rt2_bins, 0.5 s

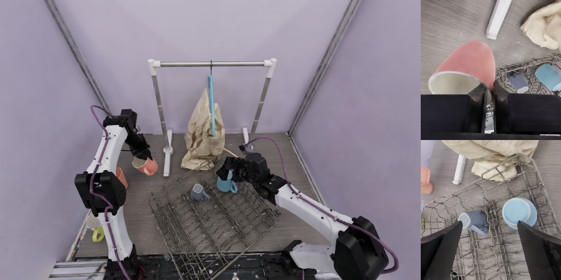R 329 -82 187, 72 50 -47, 27 -84 -48, 88. L 412 278 197, 23 -17 -96, 42 -87 25, 8. Camera -90 10 851, 68 -3 -73, -4 -100 0

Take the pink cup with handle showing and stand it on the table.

0 136 123 111 92 112 125 1 139 145 86 167 138 137 255
